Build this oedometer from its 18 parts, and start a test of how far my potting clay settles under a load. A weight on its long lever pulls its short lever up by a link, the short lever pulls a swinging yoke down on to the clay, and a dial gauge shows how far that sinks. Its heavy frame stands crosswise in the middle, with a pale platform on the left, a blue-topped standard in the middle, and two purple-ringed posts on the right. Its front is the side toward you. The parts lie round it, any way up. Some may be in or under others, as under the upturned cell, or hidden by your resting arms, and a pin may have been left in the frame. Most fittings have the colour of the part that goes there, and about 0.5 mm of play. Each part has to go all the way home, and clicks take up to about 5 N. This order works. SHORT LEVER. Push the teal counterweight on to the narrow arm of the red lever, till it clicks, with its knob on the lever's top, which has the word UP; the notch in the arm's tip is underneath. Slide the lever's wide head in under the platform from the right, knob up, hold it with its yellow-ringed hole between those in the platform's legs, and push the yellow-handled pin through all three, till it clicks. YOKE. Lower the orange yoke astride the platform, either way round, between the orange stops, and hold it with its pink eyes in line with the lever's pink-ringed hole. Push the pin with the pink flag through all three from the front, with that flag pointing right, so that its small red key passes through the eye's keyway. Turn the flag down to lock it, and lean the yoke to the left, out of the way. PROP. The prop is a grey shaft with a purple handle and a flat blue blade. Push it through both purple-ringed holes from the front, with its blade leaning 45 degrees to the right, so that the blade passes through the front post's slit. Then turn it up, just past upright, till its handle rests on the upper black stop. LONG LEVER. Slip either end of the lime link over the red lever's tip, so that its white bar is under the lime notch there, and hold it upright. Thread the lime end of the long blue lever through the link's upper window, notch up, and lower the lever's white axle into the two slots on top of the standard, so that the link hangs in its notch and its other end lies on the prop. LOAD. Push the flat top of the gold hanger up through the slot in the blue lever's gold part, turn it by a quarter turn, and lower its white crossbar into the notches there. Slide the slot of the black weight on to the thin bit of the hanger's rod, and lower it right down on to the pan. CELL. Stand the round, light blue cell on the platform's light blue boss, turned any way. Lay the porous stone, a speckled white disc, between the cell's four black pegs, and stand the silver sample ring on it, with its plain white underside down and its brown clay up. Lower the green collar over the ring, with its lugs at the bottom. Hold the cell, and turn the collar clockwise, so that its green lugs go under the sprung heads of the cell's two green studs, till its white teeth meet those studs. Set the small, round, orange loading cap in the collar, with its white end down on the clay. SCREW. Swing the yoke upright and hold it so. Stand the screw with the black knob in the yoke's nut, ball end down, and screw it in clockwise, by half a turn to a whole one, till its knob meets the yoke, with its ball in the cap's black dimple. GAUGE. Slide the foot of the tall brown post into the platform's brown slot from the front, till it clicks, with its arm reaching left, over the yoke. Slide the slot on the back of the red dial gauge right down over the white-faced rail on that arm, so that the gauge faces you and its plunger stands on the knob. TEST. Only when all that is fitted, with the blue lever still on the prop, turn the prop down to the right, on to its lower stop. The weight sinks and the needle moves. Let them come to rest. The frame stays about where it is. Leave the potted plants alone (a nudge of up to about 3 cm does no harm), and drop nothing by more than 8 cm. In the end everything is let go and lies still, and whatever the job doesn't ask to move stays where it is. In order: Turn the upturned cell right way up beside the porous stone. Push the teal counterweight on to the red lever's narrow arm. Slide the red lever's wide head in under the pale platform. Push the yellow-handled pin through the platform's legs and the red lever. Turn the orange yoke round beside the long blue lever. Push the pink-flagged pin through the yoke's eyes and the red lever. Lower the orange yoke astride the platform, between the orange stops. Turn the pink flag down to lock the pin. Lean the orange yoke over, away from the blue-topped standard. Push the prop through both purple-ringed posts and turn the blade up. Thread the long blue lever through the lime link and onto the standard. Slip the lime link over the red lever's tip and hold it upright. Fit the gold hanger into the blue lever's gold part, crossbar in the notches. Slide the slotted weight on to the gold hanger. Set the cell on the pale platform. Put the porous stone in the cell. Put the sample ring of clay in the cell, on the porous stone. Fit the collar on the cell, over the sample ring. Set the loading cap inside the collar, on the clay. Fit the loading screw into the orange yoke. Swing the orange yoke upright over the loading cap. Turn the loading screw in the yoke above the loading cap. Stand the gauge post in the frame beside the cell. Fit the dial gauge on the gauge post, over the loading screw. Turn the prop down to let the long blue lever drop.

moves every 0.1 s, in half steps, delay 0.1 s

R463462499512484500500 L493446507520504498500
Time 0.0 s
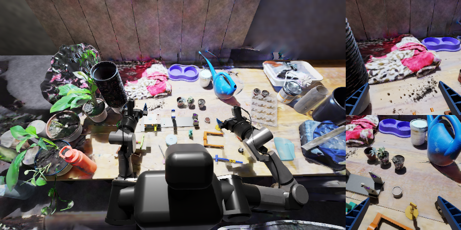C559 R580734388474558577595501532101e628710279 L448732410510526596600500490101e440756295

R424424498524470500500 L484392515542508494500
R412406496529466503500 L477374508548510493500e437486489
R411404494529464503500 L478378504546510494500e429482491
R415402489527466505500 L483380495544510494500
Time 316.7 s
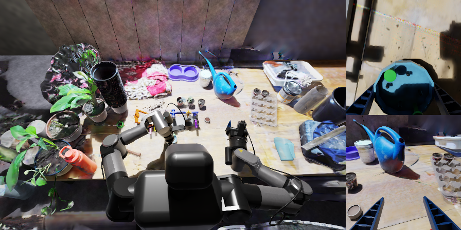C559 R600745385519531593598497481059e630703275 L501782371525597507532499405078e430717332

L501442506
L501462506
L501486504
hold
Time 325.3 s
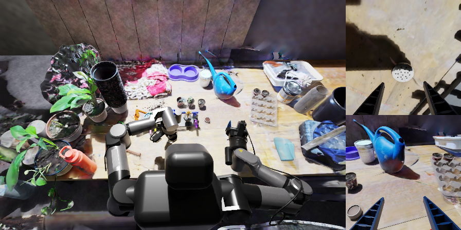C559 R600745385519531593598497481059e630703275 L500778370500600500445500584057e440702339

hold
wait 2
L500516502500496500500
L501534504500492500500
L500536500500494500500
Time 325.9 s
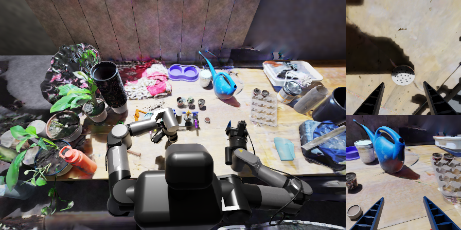C559 R600745385519531593598497481059e630703275 L500781371500600500443500582057e441703339

L500528498
L502520498
L502516498
L500510500498500500460
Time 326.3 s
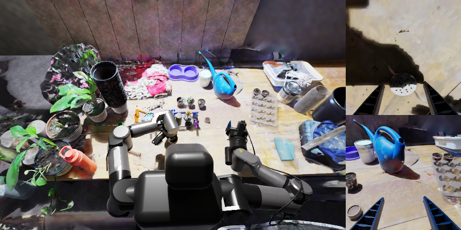C559 R600745385519531593598497481059e630703275 L500786371500600500441499581057e442706339

L500504500498500500460
L500502498500498500460
L500500498500500500462
L500500498500500500462
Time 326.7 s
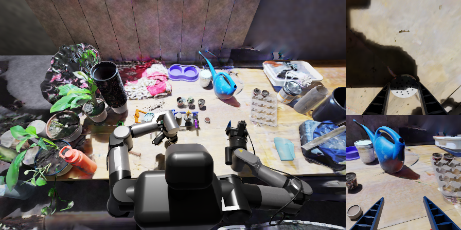C559 R600745385519531593598497481059e630703275 L500787371500600500441500581039e442706339

L500502498500500500462
L500496500
L500490500
L500474500
L502460502
L503448504
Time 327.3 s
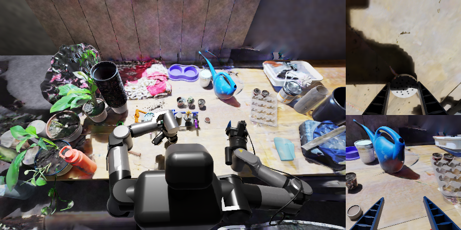C559 R600745385519531593598497481059e630703275 L500784370499600499441500581039e442705339

L503442504
L503462504
L503486504
hold
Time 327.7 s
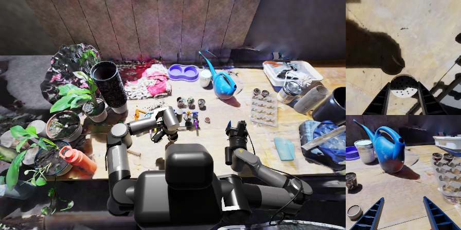C559 R600745385519531593598497481059e630703275 L500776370499600500441500581039e441701340

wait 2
L467476532500484500490
L434454563500466498490
L419444580502460500490
L424444575502462500490
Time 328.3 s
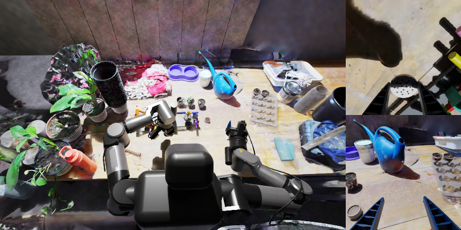C559 R600745385519531593598497481059e630703275 L491770378500600499429500571039e438698340

L426444575502462500490
L422444575502462500490
L422448575502462500490
L423450577502460500490
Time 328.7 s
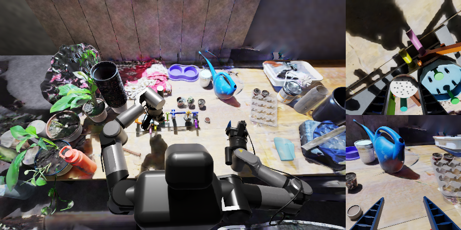C559 R600745385519531593598497481059e630703275 L475760394500600500413500549039e437692340

L447508557500460500490
L468566536500458500490
L486558513500476500490
L492520499500494500490
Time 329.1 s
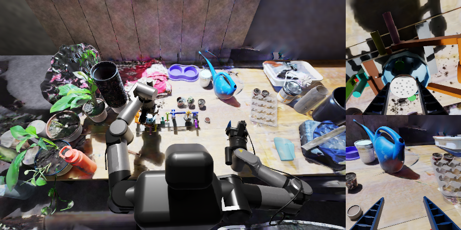C559 R600745385519531593598497481059e630703275 L465763404500600500403500523039e444692341

hold
hold
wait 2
L502504502
L502510500
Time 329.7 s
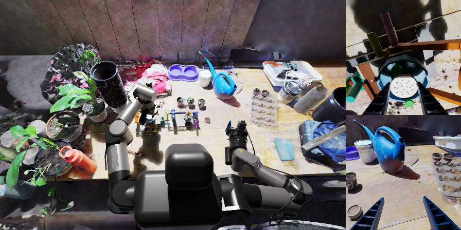C559 R600745385519531593598497481059e630703275 L464764404500600500402500522039e443693341

L502508500
L500504500
hold
hold
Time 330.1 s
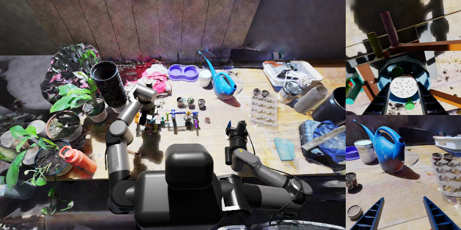C559 R600745385519531593598497481059e630703275 L464765404500600500402500522039e443694341

hold
L500502500
L500504500
L500506498
L500508498
L500508498
L500506498
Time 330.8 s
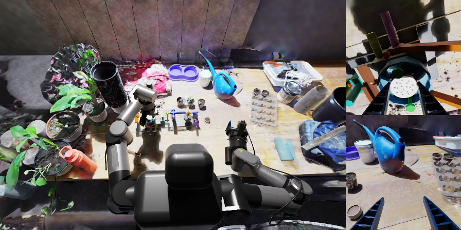C559 R600745385519531593598497481059e630703275 L464766404500600501402500522039e443694341

L500510498
L498512500
L500508500
hold
